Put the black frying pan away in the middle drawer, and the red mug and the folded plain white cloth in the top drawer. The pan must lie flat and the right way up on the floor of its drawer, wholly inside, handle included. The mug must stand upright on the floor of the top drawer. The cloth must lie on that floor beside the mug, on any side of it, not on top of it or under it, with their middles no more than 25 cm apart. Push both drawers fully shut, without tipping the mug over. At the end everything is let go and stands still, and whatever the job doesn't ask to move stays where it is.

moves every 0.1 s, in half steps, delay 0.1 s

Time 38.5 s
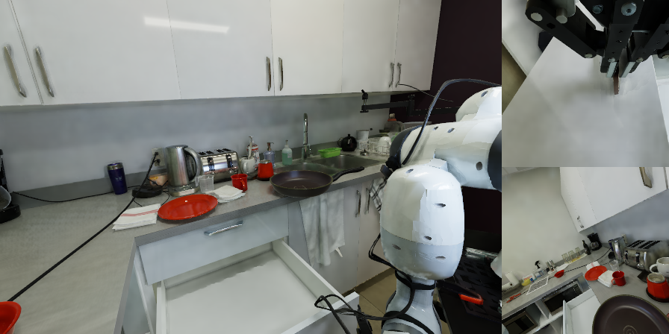C514 R523665356427536558528593478010e590524335

R497496504
R497496504500500500531
R497496504500500500531
R497496504500502500530
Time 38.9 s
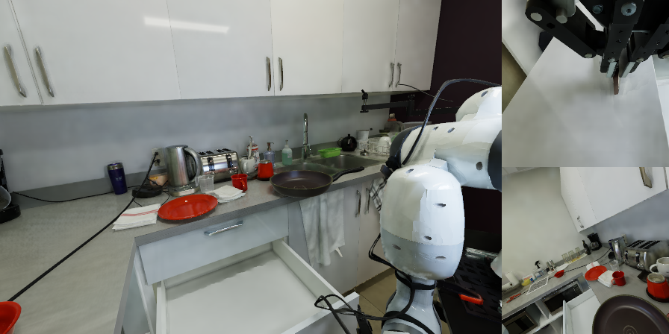C514 R523664355426536558529593479015e590524335

R499500508498502502521
R500502514498504502512
R502504514
R502504514
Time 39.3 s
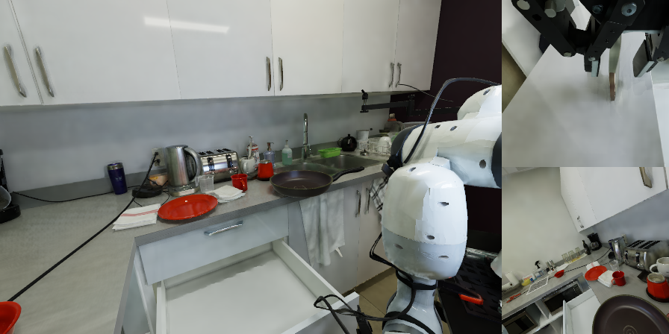C514 R522664354426535557529593479041e590523334

R502506512
R501506508
R501504504
R500504500
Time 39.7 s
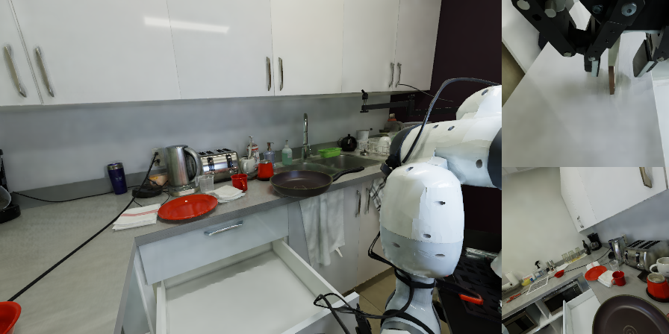C514 R522664356427536558529593479041e590523335

R500504498
R500504498
R516490484
R532476470
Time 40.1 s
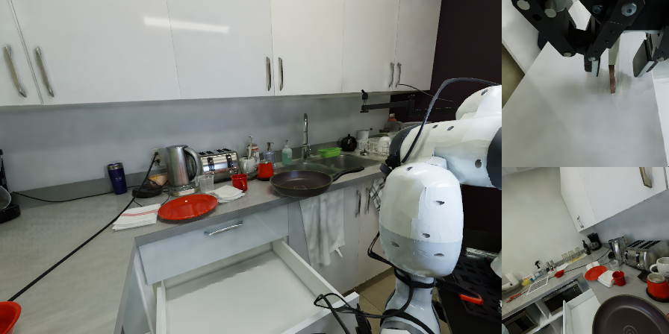C514 R523664356427536558528593478041e590523335

R543450470494508503500
R546422474487514508500
R537398497478522513500
R528384518471528516500
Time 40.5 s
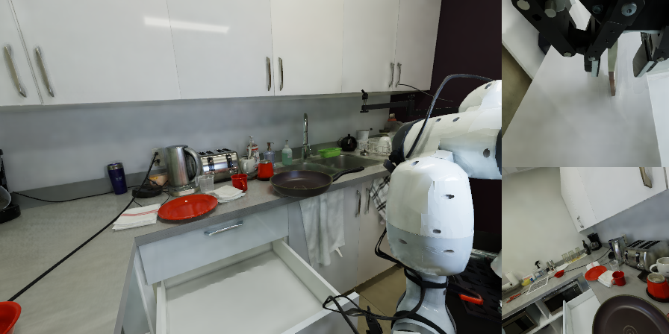C514 R528661353430538560526592471041e591518335

R523380536468532516500
R524382544464534515500
R526386548464536513500
R530386549464536515500
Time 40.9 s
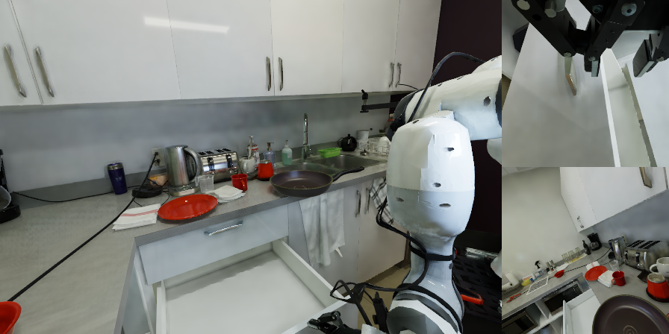C514 R530647357437543565511588453041e593503340

R534386549465536517500
R537384552467536520500
R541384556469536522500
R544382561471536522500
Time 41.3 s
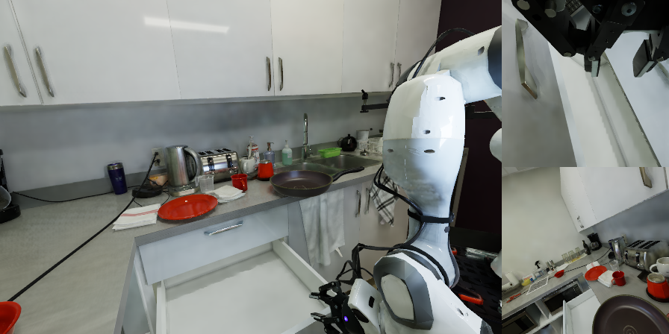C514 R534633365446549568493578438041e599488348

R547380569474538525500
R550378574476538525500
R556378578480538528500
R557378581482538530500
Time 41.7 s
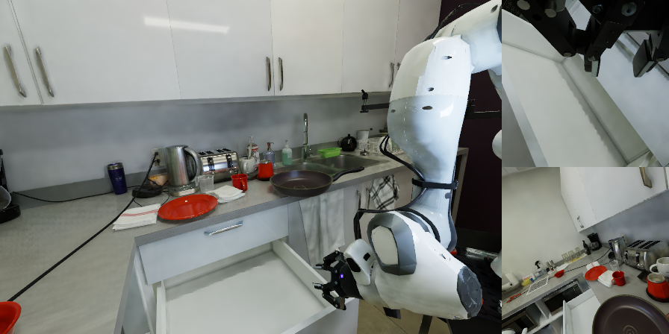C514 R539620374454553571473568432041e608475353

R563376587486540530500
R564376592488540531500
R565376596488540531500
R567378598490540531500
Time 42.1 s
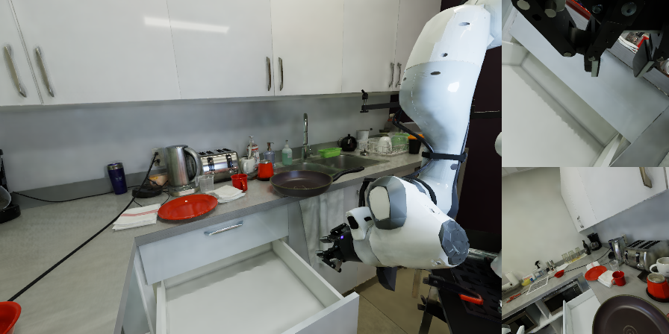C514 R547603389463553576446554436041e623463357

R567378600490540531500
R567378598492540531500
R567378598492540531500
R567380596492540531500
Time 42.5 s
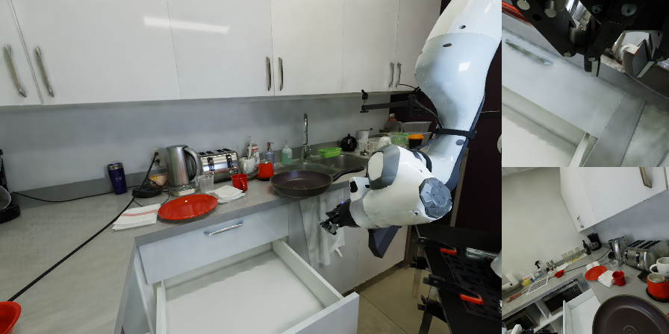C514 R556588404473553580425541448041e639454359

R567380596492540531500
R567382596492540531500
R567382596492540531500
R569384596492540531500
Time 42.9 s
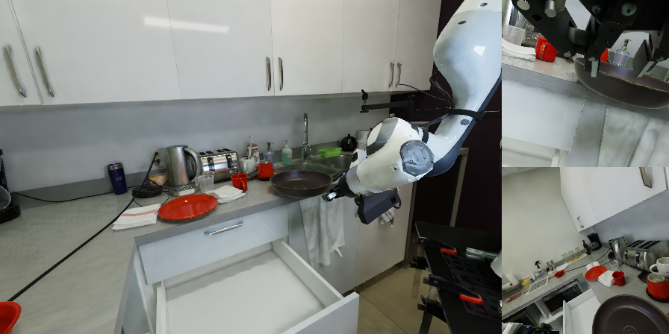C514 R565572419483554583409525466041e655450358

R567384596492538529500
R567386596492538527500
R559398585495532522500
R550410574496526518500
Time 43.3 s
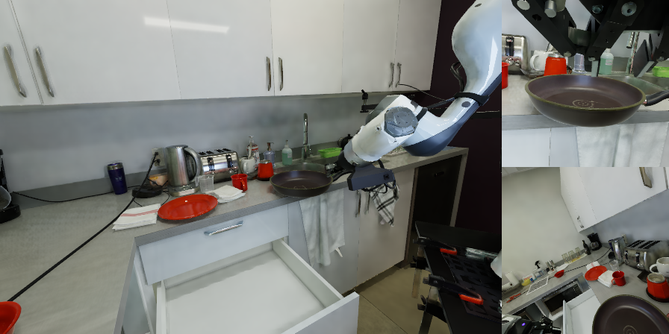C514 R575557434493556583401506487041e669448355

R530438547497514508500
R512460528
R502476514
R499484510503498494500
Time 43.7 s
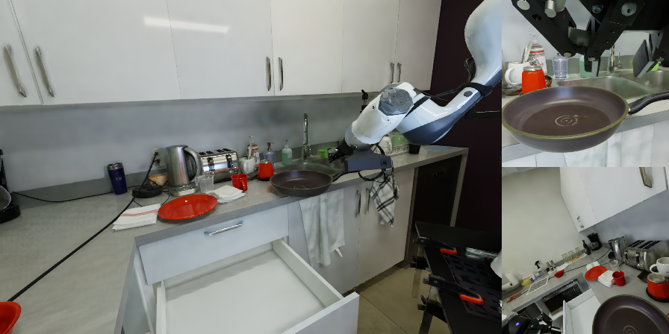C514 R580550440496558582400498497041e676449353

R497486510503496494500
R497486510503496494500
R497486510503498494500
R499488510
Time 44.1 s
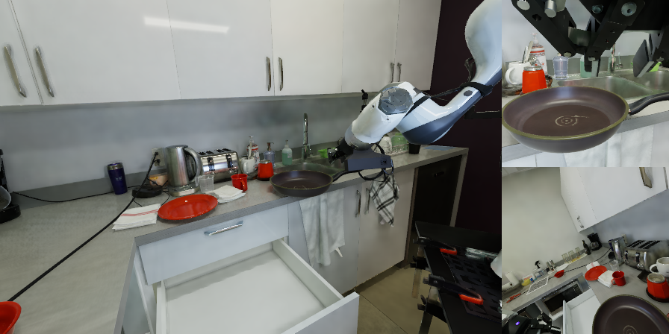C514 R580549441496558582400499496041e676449353

R501492508
R501496504
hold
hold
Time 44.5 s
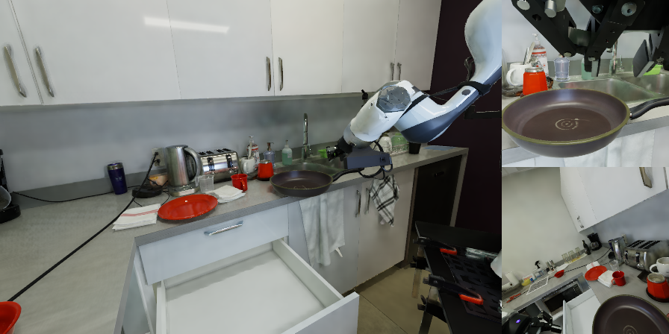C514 R579548442496557582400500495041e676449353

hold
hold
hold
hold
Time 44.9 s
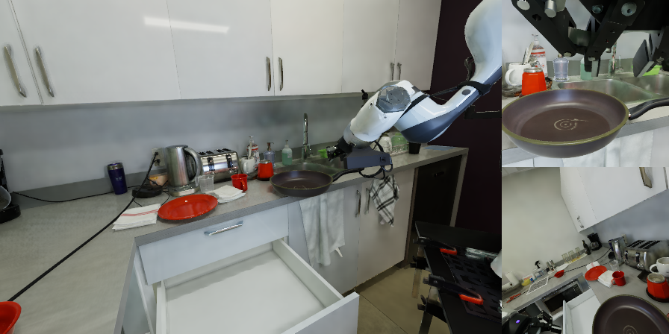C514 R580548442497557582400501496041e676449353

hold
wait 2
R507508511491502505500
R515514524483502510500
R526524544469504518500
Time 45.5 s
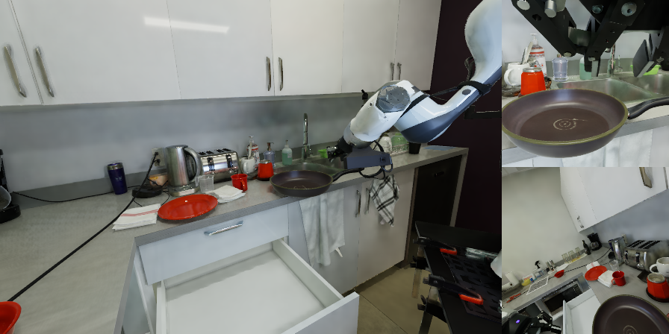C514 R580548442498558581400500497041e677449353

R536530562460504523500
R541532570456506526500
R540532572454506528500
R535536569454504528500
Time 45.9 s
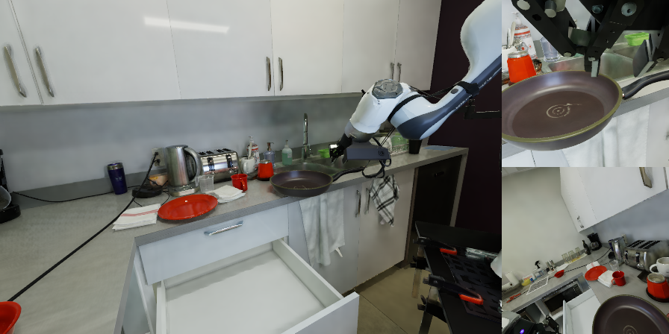C514 R586553450494572569401490502041e678449356

R529540571454504528500
R524546574456504528500
R522548576456506528500
R516550577458506526500
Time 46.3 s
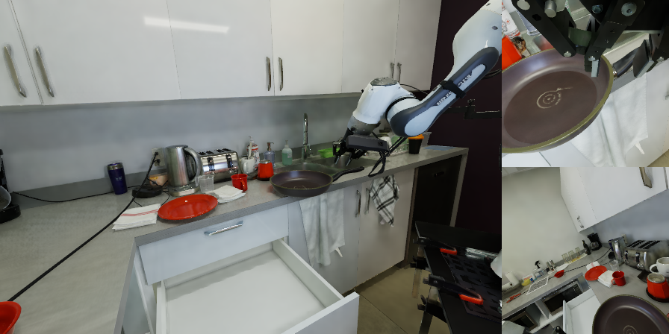C514 R593558460485586548403477511041e678449362

R510548574462504523500
R502534559475502517500
R496520544489500509500
R496520544489502509500
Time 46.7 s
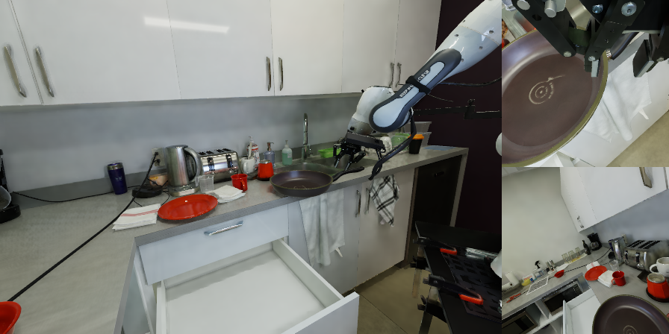C514 R596565469475592530407469520041e674450370

R498524546484504510500
R503526553483504510500
R507522553485504506500
R504508545494502501500
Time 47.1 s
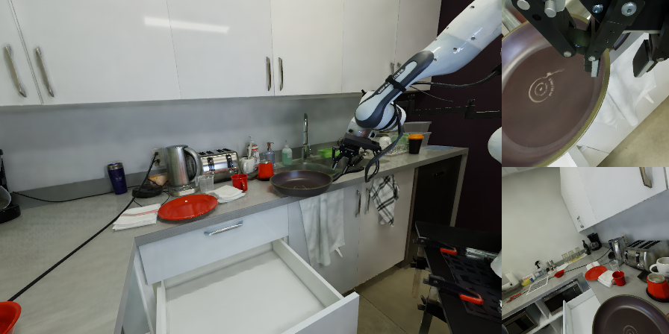C514 R595570472468593520410463525041e667451374

R504502545498502498500
R504506543499502496500
R511510538497502495500
R517514539495504495500
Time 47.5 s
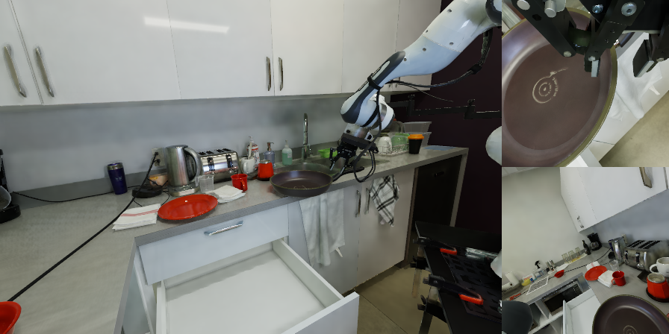C514 R593571476465592516412461526041e652452371

R517514537494504497500
R515512536494504499500
R516510532
R516506529
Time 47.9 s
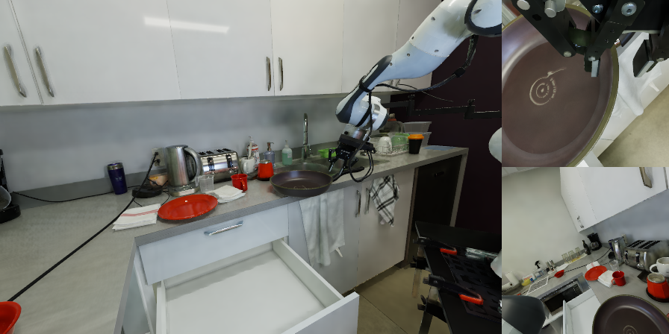C514 R593573478464592513412462528041e644454372

R515504522
R516502518
R516500516
R516498516
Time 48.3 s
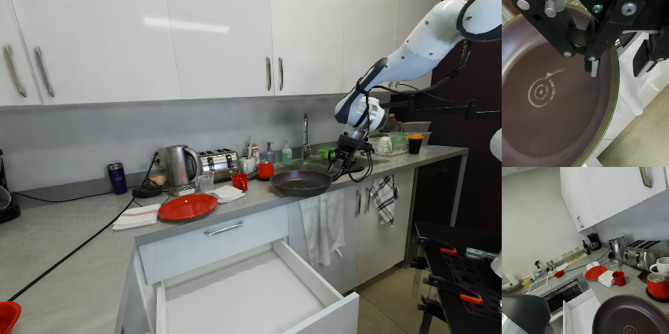C514 R593574479464593512412462528041e641456372

R516498516
R514498514
R509500509
R503500505
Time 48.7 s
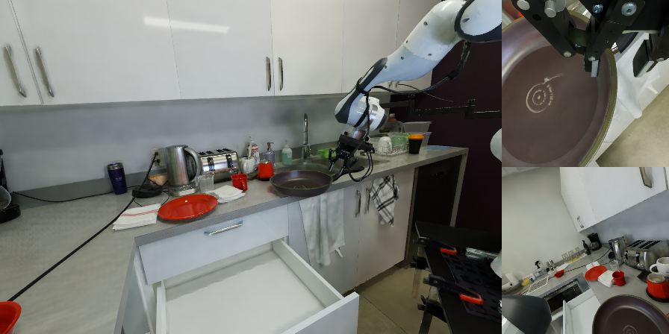C514 R595573481465593513412463529041e640456373

hold
hold
hold
hold
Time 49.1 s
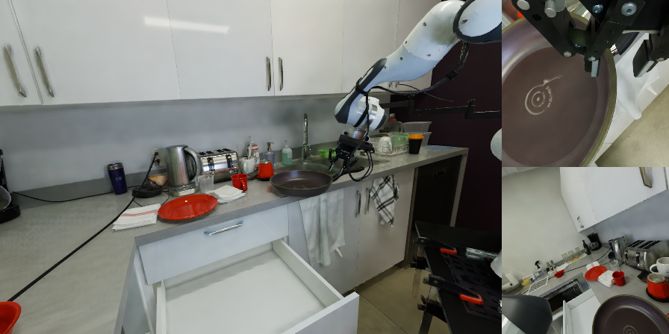C514 R595574482465593513412463529041e640456373

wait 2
R494520501
R487540504
R481562507
R480576513
R482572516
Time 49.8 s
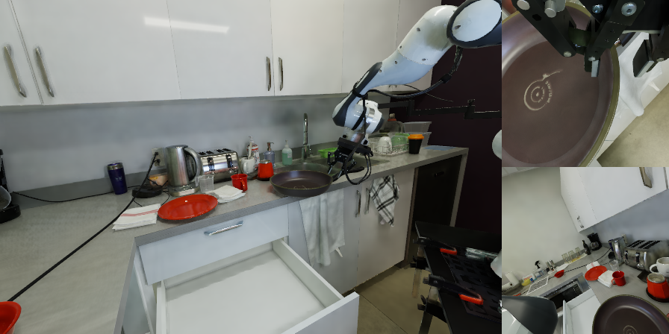C514 R593578481464593512412462530041e636458375

R485562518
R487550518
R488538516
R492524515
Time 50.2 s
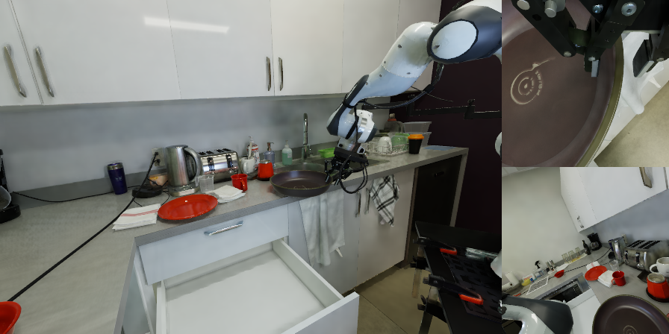C514 R590588482466593511412464530041e628463378

R496512512
R499504510
R501500508
R501498506502500502460
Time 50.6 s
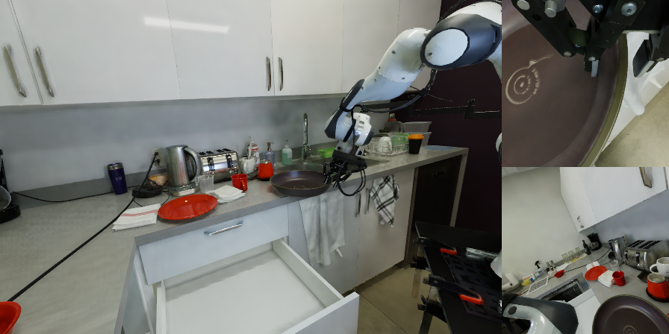C514 R590590483466593512411464530041e626465379

R501500504502500502460
R499500504502500502462
R500500502500500502472
R500500500500500500481
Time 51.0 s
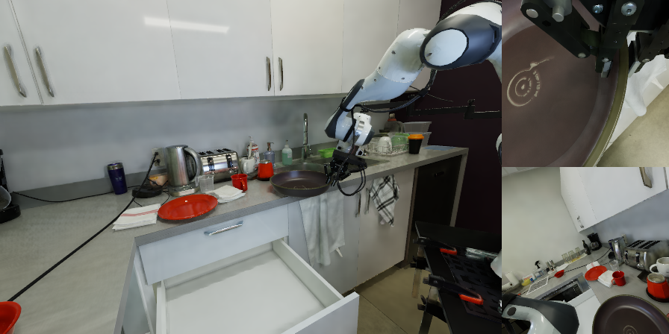C514 R590590483465593512412463530015e626465379

R500500500500500500490
R500500500500502500493
R500500500500502500493
R500500500500502500493
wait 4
R500482498501502504493
R500466498503502506493
R500446486503502508493
R500428474505502511493
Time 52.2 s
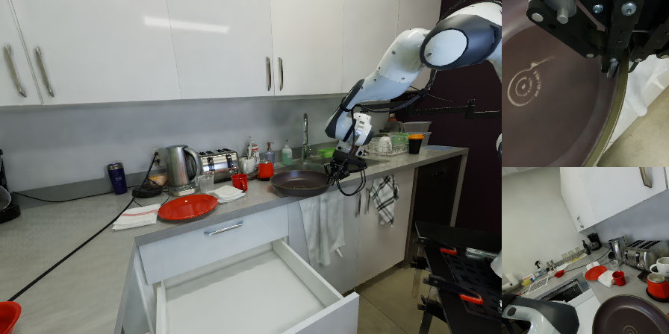C514 R590590483465593512412463529008e627465379

R498414459505502511493
R495406447503500510493
R492420453500500512493
R491436462500498514492
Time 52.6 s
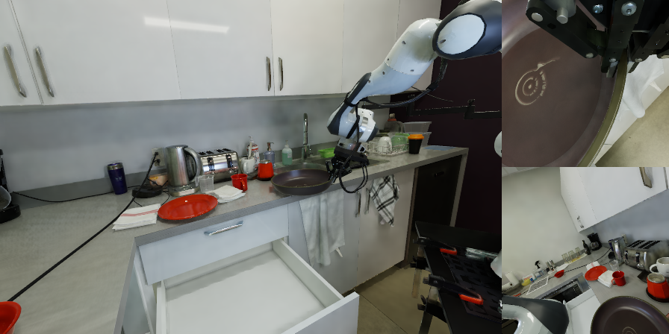C514 R590585480466593514412463530008e631461376

R491448477500498512492
R493454489503500510492
R493456495505500509492
R490456499505500509492
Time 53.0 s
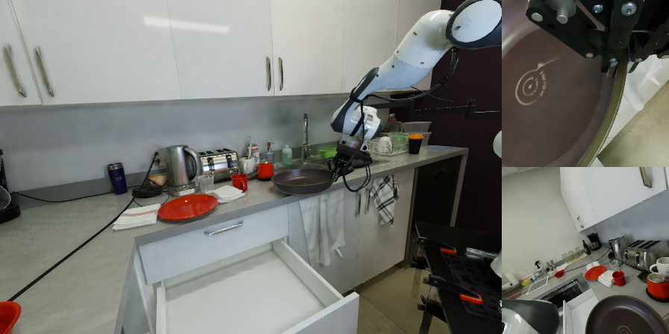C514 R591583477465593513412462530008e636458374

R486458498503500510492
R486462498501500510492
R488470498501500510492
R492480499501500506492
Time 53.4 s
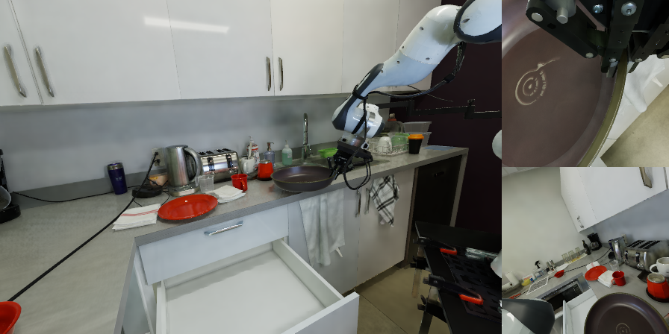C514 R590580477463592514413461529008e639457374

R496490499
hold
R500504502
R499506504
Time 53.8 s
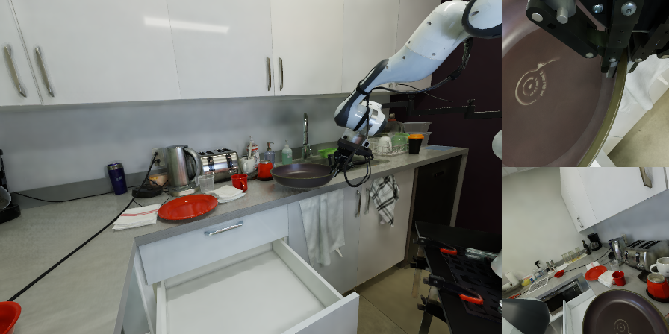C514 R590577476460590514415457530008e643455373

R499506504
R499504506
R501504506
R501504506
R486504482500496498492
R474504456500490498492
R459502432500486498492
R450498412500486502492
R447492402497486504492
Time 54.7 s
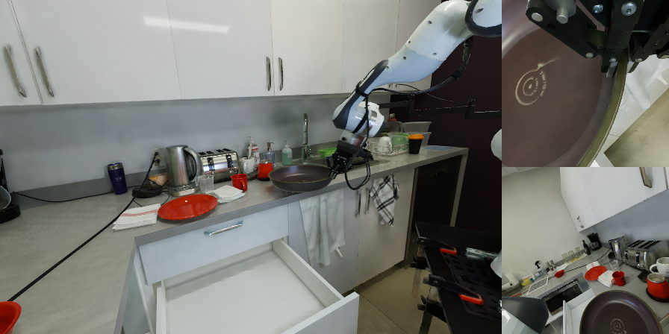C514 R586578472462592513412460525008e643455372

R460486422497490508492
R463482420497488510492
R463482420497488510492
R458482411497488508492
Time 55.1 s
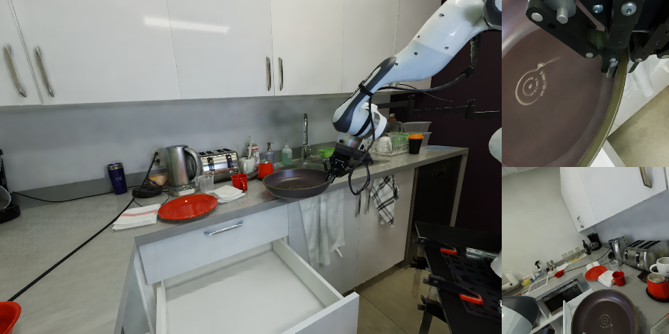C514 R579579460462592511410461519008e648453370

R464484424497490508492
R461484420497488508492
R461484418497488508492
R458484411497486506492
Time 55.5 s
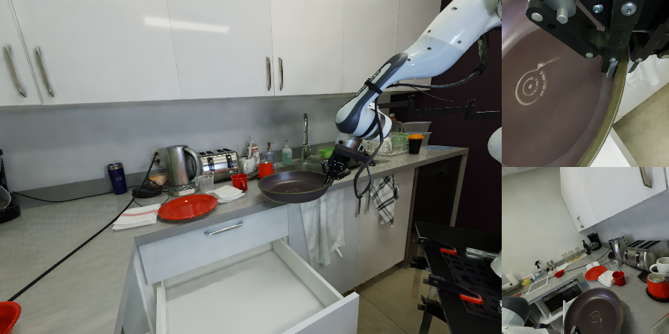C514 R574578450461592508409461513008e653451370

R464486424497490506492
R462488422497490506492
R460490422497490506492
R456490413497488506492
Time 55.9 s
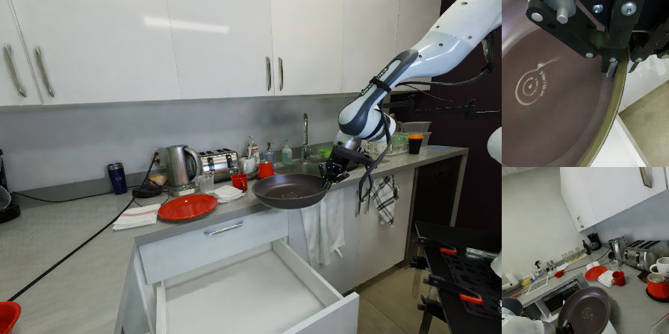C514 R568578440461592505409460508008e656451369

R464490428497490506492
R459498430497490506492
R455504431497488504492
R448510424497488504492
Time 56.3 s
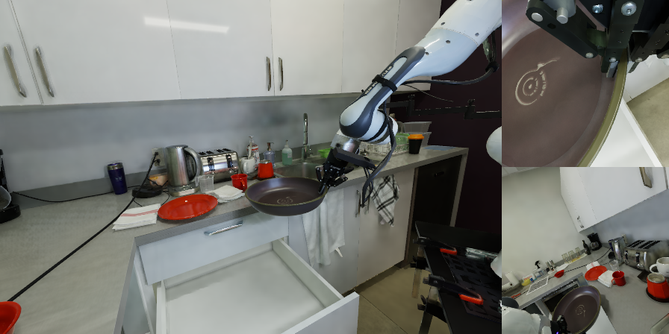C514 R561578429460591502409460502008e656451368

R456510439499490504492
R451522447502490502492
R448534456502490500492
R437542457502490500492
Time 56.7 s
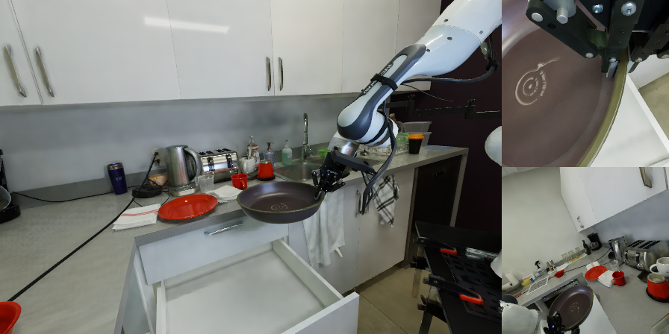C514 R554579418458591499409458499008e653451366

R443536472504490499492
R437542475504490499492
R430550478502490498492
R423556475500490500492
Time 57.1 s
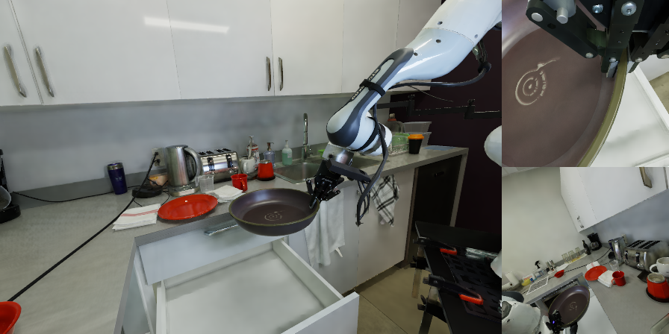C514 R547584412458591498409458495008e643453361

R436550483500492500492
R433556485500492500492
R431560486500492500492
R425566486498492500492
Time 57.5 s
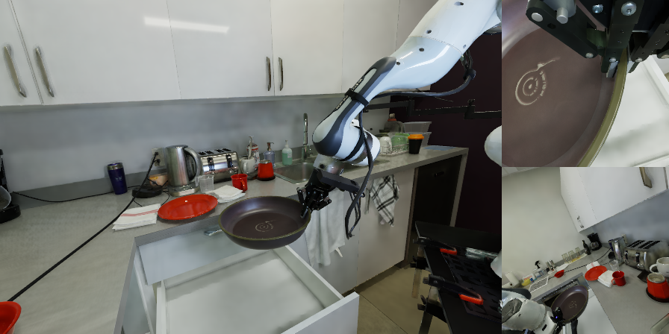C514 R538590407458591498409458492008e632457356

R439556491498492500492
R435560489498492500492
R433564487498492502492
R426570482496492501492
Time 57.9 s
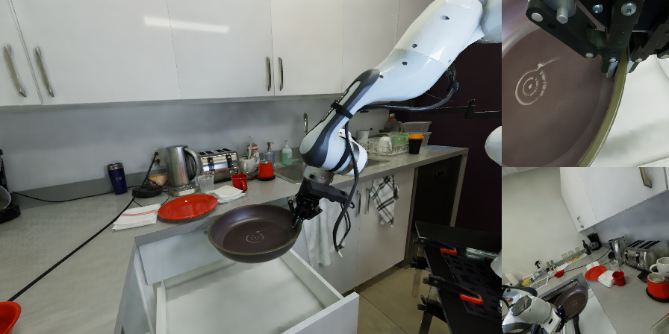C514 R530596404459591497409459489008e623463354

R439560486496494501492
R439566486496494501492
R437572485496494501492
R432578482496494501492
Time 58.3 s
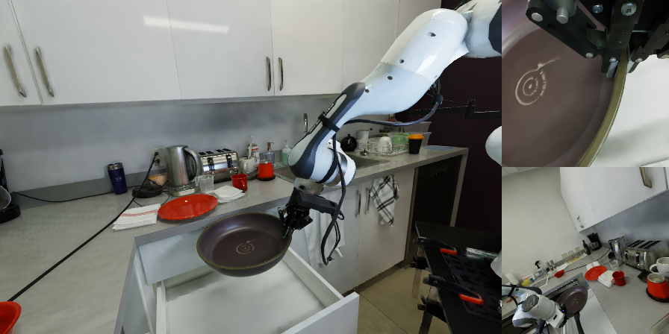C514 R520604400459591496410459486008e614470352

R445568488496494499492
R445576488496494499492
R447582489494496499492
R441592486494496501492
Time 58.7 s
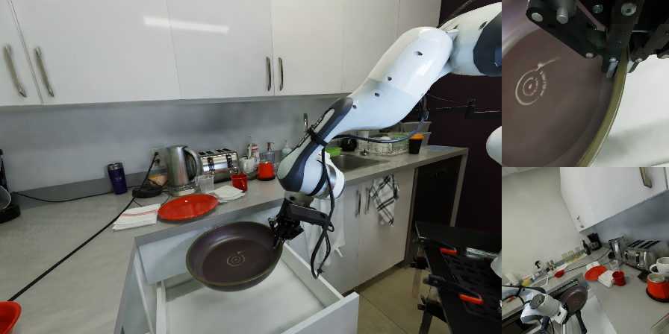C514 R512611397459591496410459483008e607477351

R455580492494498501492
R460590496494498501492
R464598499
R464604501
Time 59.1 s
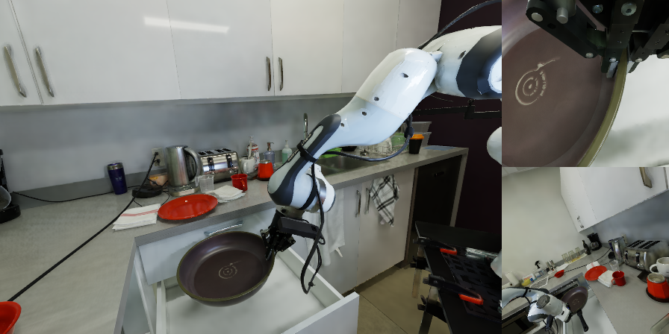C514 R505620395459591495411459482008e600486351

R467614504
R471622506
R475624509
R480628511
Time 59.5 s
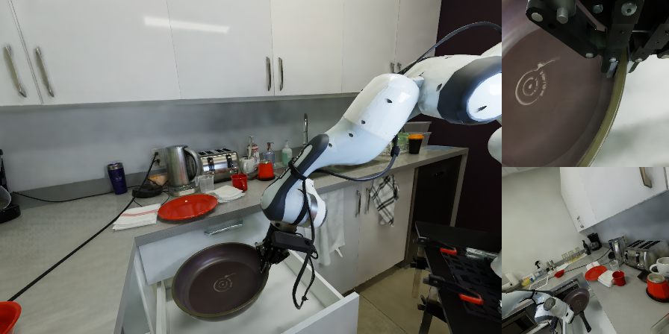C514 R500630393459591493411458482008e595495352

R484630512
R490618513
R496620512
R501622510
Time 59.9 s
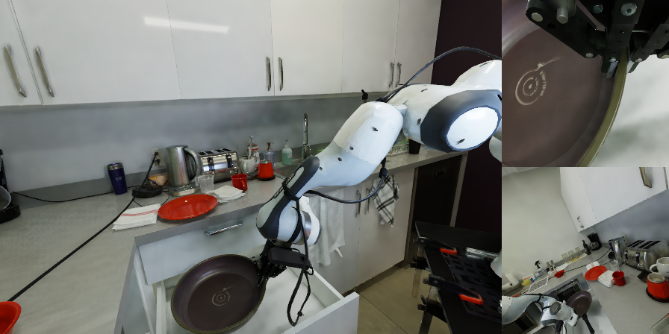C514 R497645394459591493411459482008e590508355

R503608508
R507614507
R509620507
R509608505
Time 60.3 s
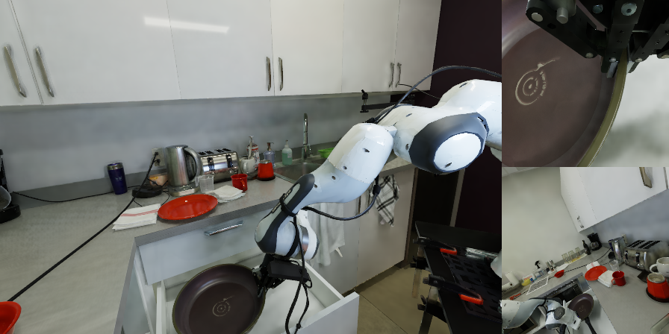C514 R496655394459591494411459481008e588517357

R511612506e496598516
R511610506e498598514
R513606506
R515586508
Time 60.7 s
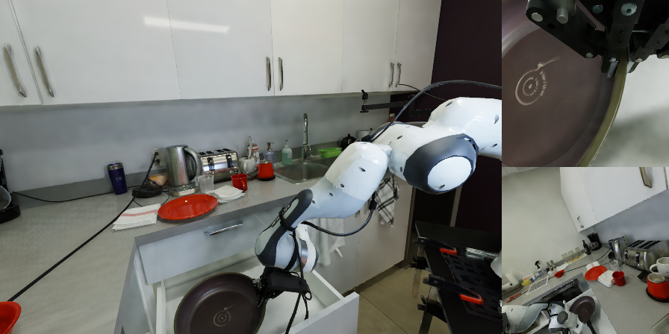C514 R495668394459591493411458482008e587528358

R515580510
R517572510
R517564510
R519564509
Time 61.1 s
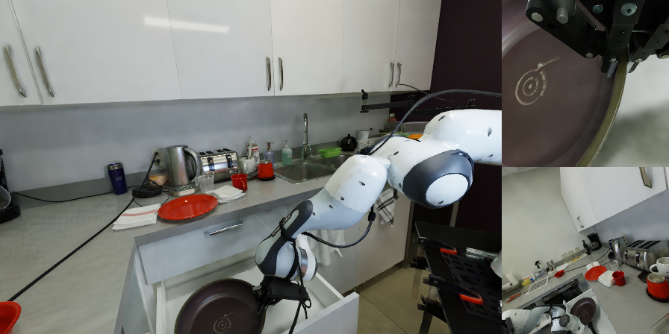C514 R495674394459591493411458481008e587535359

R521562509
R523562507496504497492
R525562508497504495492
R527562508497504495492
